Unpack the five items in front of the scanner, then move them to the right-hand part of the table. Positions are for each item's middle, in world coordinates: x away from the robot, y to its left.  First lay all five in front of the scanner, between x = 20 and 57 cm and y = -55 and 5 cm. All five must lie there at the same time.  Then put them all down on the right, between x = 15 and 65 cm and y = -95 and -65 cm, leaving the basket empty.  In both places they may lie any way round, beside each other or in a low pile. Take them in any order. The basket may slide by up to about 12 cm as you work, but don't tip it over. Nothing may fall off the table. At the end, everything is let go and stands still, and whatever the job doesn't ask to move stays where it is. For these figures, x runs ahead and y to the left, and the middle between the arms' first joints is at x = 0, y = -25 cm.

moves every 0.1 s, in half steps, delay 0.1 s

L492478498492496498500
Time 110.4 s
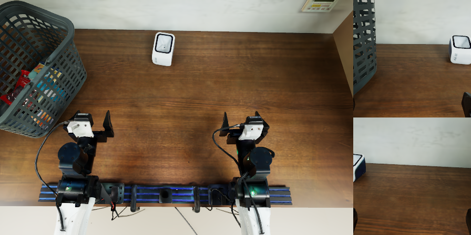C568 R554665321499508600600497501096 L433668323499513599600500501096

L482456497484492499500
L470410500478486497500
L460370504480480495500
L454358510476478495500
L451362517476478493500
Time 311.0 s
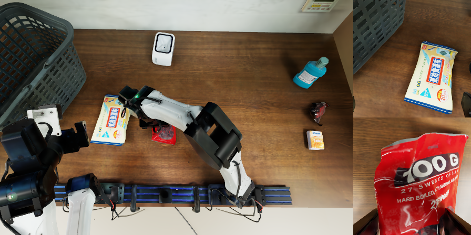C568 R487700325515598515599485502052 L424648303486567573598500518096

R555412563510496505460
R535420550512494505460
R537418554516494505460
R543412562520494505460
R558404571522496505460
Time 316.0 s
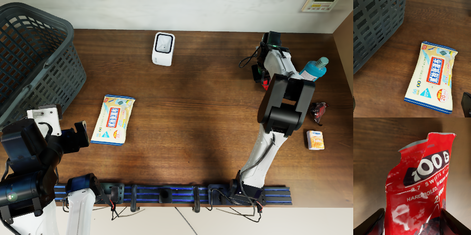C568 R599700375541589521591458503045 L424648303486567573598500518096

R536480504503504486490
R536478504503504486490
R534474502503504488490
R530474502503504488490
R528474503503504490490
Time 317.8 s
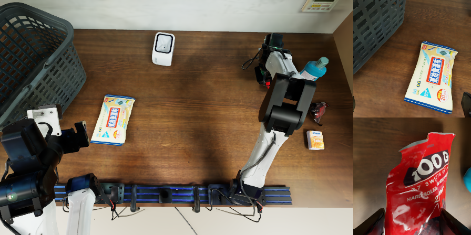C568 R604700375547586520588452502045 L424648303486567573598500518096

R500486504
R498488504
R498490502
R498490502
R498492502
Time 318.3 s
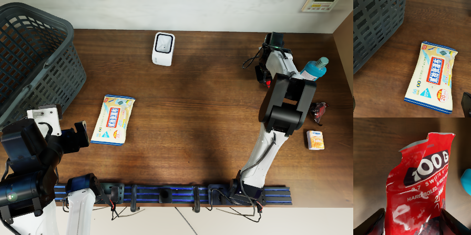C568 R604699376547586520588452501044 L424648303486567573598500518096

R498496502
hold
hold
hold
R498502498500500500540
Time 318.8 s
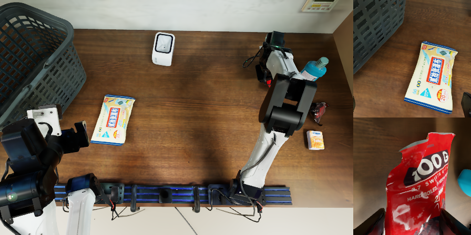C568 R604698376547586521588452501044 L424648303486567573598500518096

R500502498500500500540
R500504498500500500540
R500508498498500500514
R498512496496500502508
R498510496
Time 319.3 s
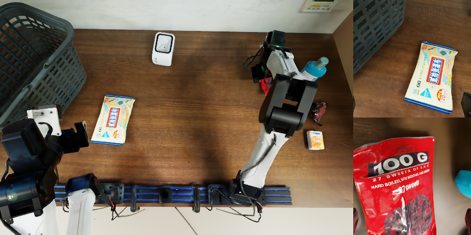C568 R604697376547585522587451500095 L424648303486567573598500518096

R498510496
R498510496
R498510498
R498510498
R498510498
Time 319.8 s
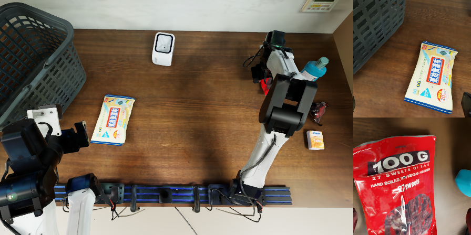C568 R604697376547585522588452501096 L424648303486567573598500518096

R498510498
R498510498
R498510498
R500510498
R500510498
R498508500
R498508500
R498508500
R500506500
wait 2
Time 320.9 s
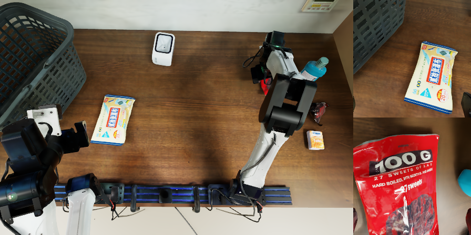C568 R604698376546586521588452501096 L424648303486567573598500518096

hold
R500476500502502502500
R500454500502504504500
R472454501505506510500
R444458503507508516500
R422466498507510520500
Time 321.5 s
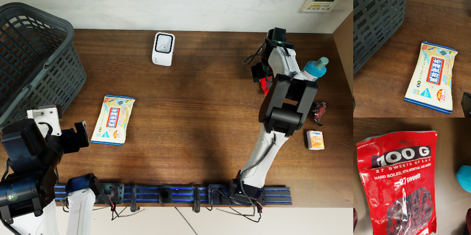C568 R603695374544588517590455501096 L424648303486567573598500518096

R430466508511508513500
R427464512513506511500
R422462504513508511500
R412460501511508511500
R426458502513506509500
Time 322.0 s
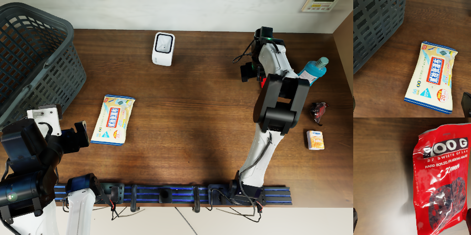C568 R588696373536592513593464499096 L424648303486567573598500518096

R426456502513506509500
R424456498513506509500
R412458495511506511500
R426460496511506509500
R426462494511506509500
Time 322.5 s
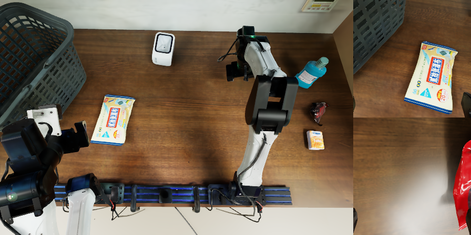C568 R571695372529595512596471498096 L424648303486567573598500518096

R423464492511506511500
R411462489509506512500
R425464490509506510500
R425464490509506510500
R423464490511506511500
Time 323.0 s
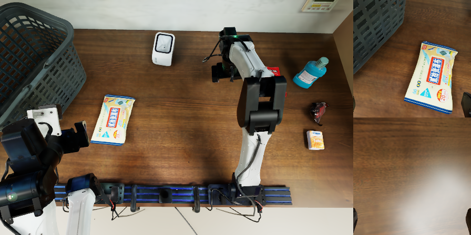C568 R558696370525596511597475497096 L424648303486567573598500518096

R413462489511506511500
R427462490511506511500
R427462488509506512500
R423460486509506512500
R411460487511506513500
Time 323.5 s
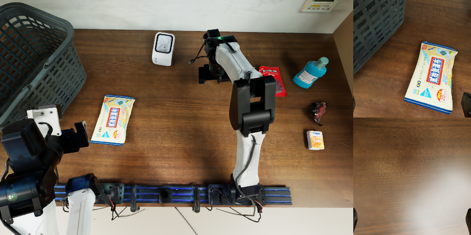C568 R544696367520597510598480496096 L424648303486567573598500518096

R425462490511504511500
R427462488509506512500
R425462486509508512500
R411464485509506514500
R425470484509504512500
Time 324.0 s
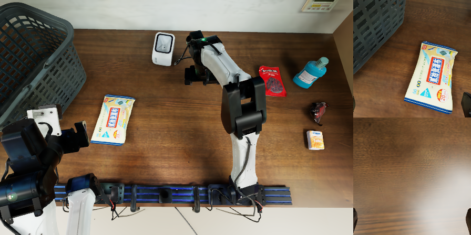C568 R528694364515598510599486494096 L424648303486567573598500518096

R427474482507506512500
R425474478505506512500
R415474476505506514500
R427478480505504512500
R429484478503506512500
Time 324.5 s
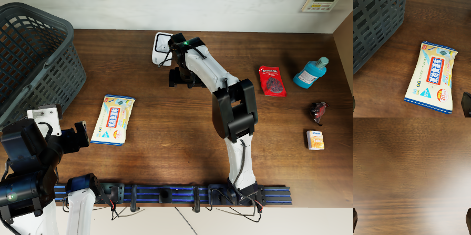C568 R511692360508599512600493494096 L424648303486567573598500518096

R427486474503506512500
R416488470503506512500
R430494472501504510500
R431496474499506510500
R428500472499506510500
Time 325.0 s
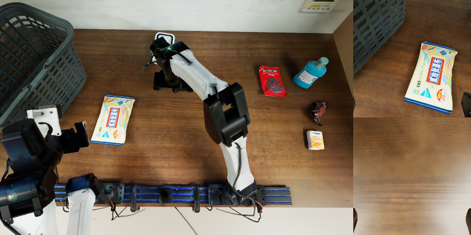C568 R498691355502599512600499493096 L424648303486567573598500518096

R418500466499506510500
R432500468498504508500
R432500470499506510500
R430500470499506510500
R418500464499506512500
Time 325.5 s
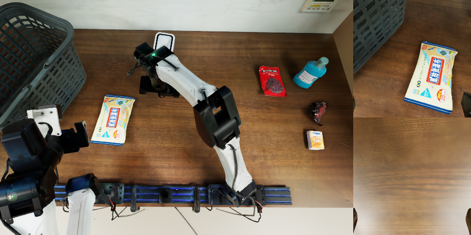C568 R485691350497599512600504491096 L424648303486567573598500518096

R432500468499504510500
R432500468499504510500
R428500470501506512500
R416502464501506512500
R432502468501504510500
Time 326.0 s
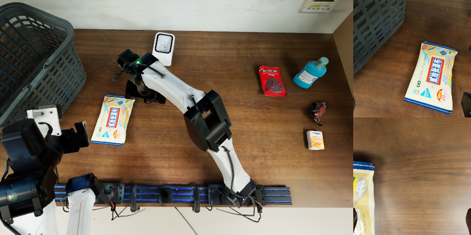C568 R471691344491599512599510490096 L424648303486567573598500518096

R432502466499506510500
R430502468501506512500
R422502464501506512500
R434504465501504510500
R442504469499504510500
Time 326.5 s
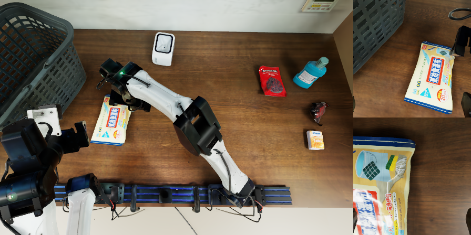C568 R455692336484598512598518489096 L424648303486567573598500518096

R451504475499506510500
R455504478500504508500
R459504478500504506500
R463502480500502506500
R469502484500502506500
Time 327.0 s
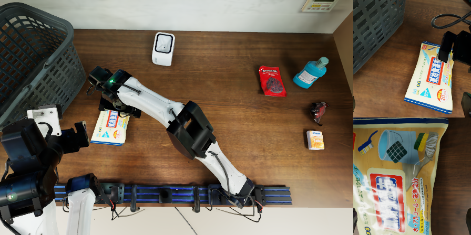C568 R448693333480597511597521487096 L424648303486567573598500518096

R473502487
R475500487
R475502487500500504500
R475502485
R479502487500500504500
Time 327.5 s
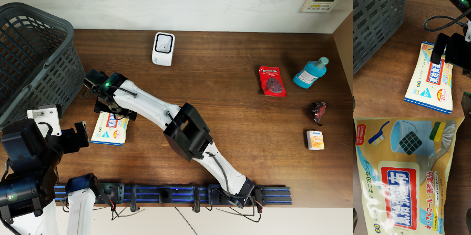C568 R444693331478597511596523486096 L424648303486567573598500518096

R485502491
R490502493
R494502492
R494502492
R494502492
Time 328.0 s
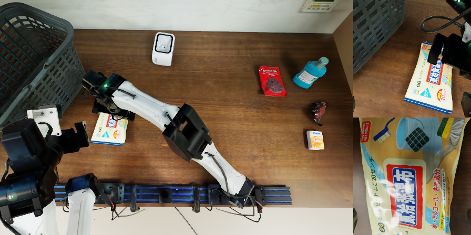C568 R443693331477597512596525486096 L424648303486567573598500518096

R496502492
R500502494
R502502496
R504502498
R504504498
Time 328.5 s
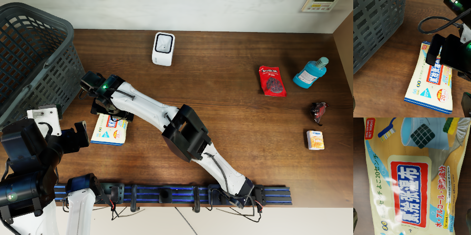C568 R442693330476596512596525486096 L424648303486567573598500518096

R504502498
hold
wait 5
R502520496500494496500
R502538494500490494500
R502548492500486494500
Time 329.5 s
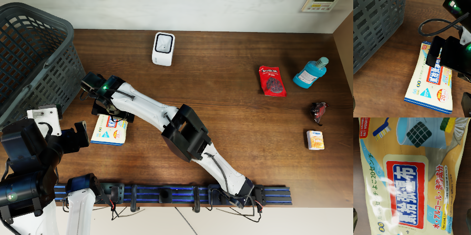C568 R442694329477597511596524486096 L424648303486567573598500518096

R502552494500488494500
R504550496500490494500
R504546498500494494500
R504544498500494494500
R504542498500496494500
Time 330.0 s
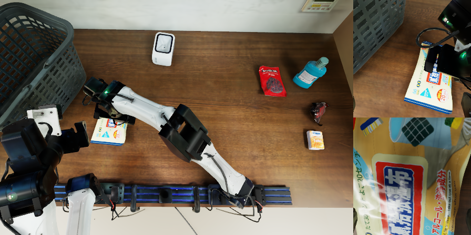C568 R442701329477597511597524490096 L424648303486567573598500518096

R504542498500496494500
R504540500500496494500
R504540500500496494500
R504536500500496494500
R506532500500496494500
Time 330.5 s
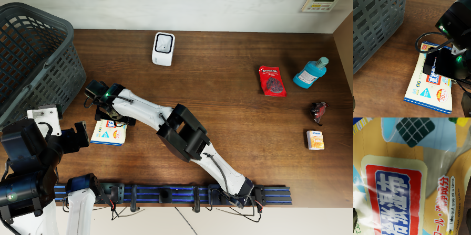C568 R442703328477597511597524491096 L424648303486567573598500518096

R506530500498496494500
R506528500498496494500
R506528500498498494500
R506526500498498494500
R506524500
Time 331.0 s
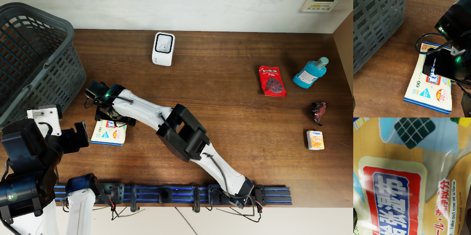C568 R442704328477597511597524491096 L424648303486567573598500518096

R506522500
R506520500
R508518502
R508518502
R508518502500500496495
R508518502500500496495
